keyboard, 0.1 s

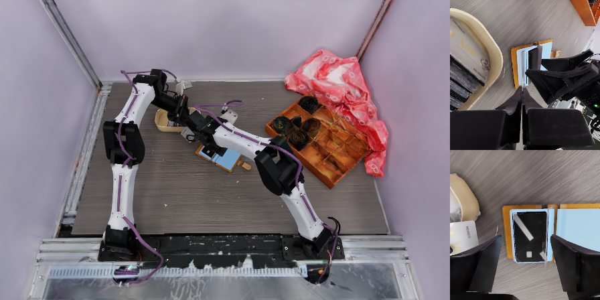R -62 921 551, 12 81 58, 82 24 -52, 78. L -148 877 609, 77 64 -4, 58 -72 -39, 1. Camera 966, -1 87 49, 100 2 0

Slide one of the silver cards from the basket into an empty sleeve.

R> f2 L> x1
